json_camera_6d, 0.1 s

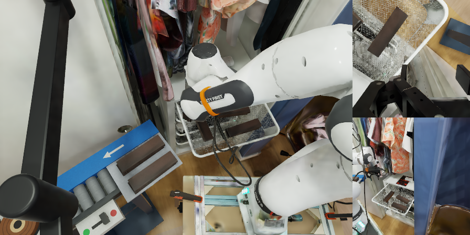R 69 -18 936, -3 48 88, -55 73 -41, 68. Camera 968, 0 -45 -89
{"arm": {"position": [0.069, -0.018, 0.936], "rotation": [0.836, 0.492, -0.242, -0.548, 0.729, -0.410], "gripper": 0.068}}

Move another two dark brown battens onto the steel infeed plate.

{"arm": {"position": [0.087, -0.014, 0.989], "rotation": [0.710, 0.629, -0.316, -0.704, 0.625, -0.338], "gripper": 0.068}}
